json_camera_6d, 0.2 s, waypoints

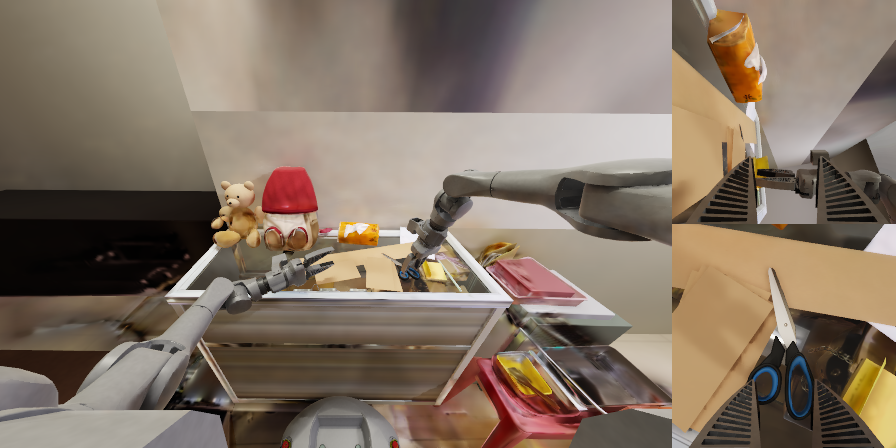R 308 181 799, -11 74 67, 91 -19 36, 60. L -22 127 746, 87 -30 40, 1 -79 -62, 68. Base. Camera 596, 1 -87 -50
{"right": {"position": [0.308, 0.181, 0.799], "rotation": [-0.395, -0.647, 0.652, 0.912, -0.194, 0.360], "gripper": 0.060}, "left": {"position": [-0.022, 0.127, 0.746], "rotation": [-0.500, -0.540, 0.677, 0.008, -0.785, -0.619], "gripper": 0.068}, "base": [0.000, 0.000, 0.000]}

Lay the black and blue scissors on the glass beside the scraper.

{"right": {"position": [0.308, 0.182, 0.801], "rotation": [-0.387, -0.620, 0.682, 0.917, -0.185, 0.352], "gripper": 0.048}, "left": {"position": [-0.022, 0.127, 0.746], "rotation": [-0.500, -0.540, 0.677, 0.008, -0.785, -0.619], "gripper": 0.070}, "base": [0.000, 0.000, 0.000]}
